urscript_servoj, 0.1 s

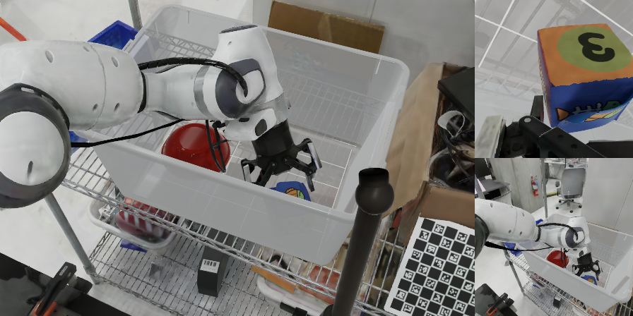R joints 24 66 -41 -73 10 115 135, 665 -159 83, -27 -46 -84, 65 -73 19, 89. Camera 158 -296 907, 53 27 -80, 45 -89 0
servoj([0.4107, 1.1573, -0.7123, -1.2761, 0.1675, 2.0113, 2.3548])
rq_move(0)

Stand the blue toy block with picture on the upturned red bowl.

servoj([0.3153, 1.2109, -0.6555, -1.1154, 0.1894, 1.8888, 2.3185])
